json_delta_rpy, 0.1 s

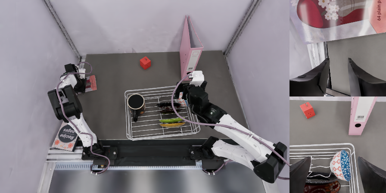R 288 -172 261, 96 7 -27, 6 -100 -4, 88. L 392 480 56, 35 19 -91, 0 -98 -21, 36. Camera -154 16 964, 48 3 -88, 0 -100 -3

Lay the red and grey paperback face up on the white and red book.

{"left": {"position": {"x": -6.0, "y": 8.3, "z": 1.6}, "rotation": {"roll": 3.5, "pitch": -1.5, "yaw": -6.0}, "grip": 0.40}}
